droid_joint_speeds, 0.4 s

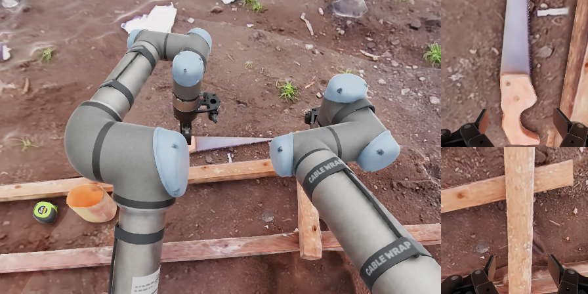R joints -75 -89 -117 -74 90 19, 419 -297 183, -16 -5 -99, -6 -100 5, 73. L joints -98 -141 -52 -259 263 -108, 588 91 105, -1 13 -99, -99 -16 -1, 87. Camera 70 -44 927, 50 1 -87, 4 -100 1

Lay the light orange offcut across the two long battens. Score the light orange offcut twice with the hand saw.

[0.00, 0.00, 0.00, 0.00, 0.00, 0.00, 0.17, 0.00, 0.00, 0.00, 0.00, 0.00, 0.00, 0.00]
